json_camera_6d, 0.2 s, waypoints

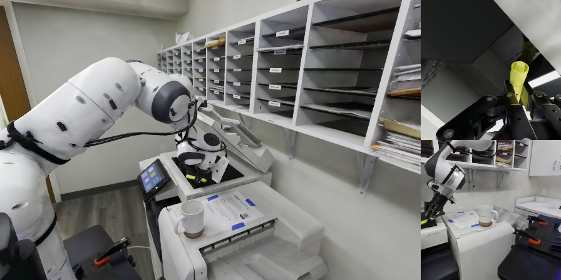R -57 205 1096, -17 61 77, -40 67 -62, 16. Camera 592, 0 -95 -32
{"arm": {"position": [-0.057, 0.205, 1.096], "rotation": [0.901, 0.416, -0.126, -0.399, 0.674, -0.622], "gripper": 0.016}}

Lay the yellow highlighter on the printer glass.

{"arm": {"position": [-0.048, 0.203, 1.111], "rotation": [0.887, 0.444, -0.127, -0.425, 0.675, -0.603], "gripper": 0.000}}
